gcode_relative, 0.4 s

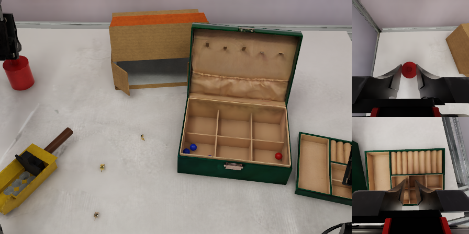R 214 -381 24, 72 -18 -66, -24 -97 1, 28. L 510 396 121, 92 -2 -40, -3 -100 0, 39. Camera -246 -5 699, 67 0 -74, 1 -100 1

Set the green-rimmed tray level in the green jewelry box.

T1 G91 G1 X0.1 Y0.2 Z0.0 A0.1 B-0.3 C0.0 S0.0
T2 G91 G1 X0.0 Y0.0 Z0.0 A0.0 B0.0 C0.0 S40.3
